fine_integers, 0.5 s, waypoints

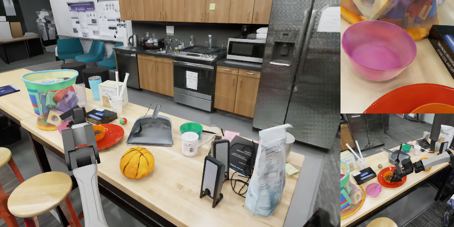R 415 534 43, 44 80 -40, 89 -37 26, 6. Camera -201 -324 612, 79 44 -44, 47 -88 -3
41453,53391,4312,-18159,-14536,-14100,563

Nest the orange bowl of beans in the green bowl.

42240,52332,7944,-17968,-14602,-14173,0
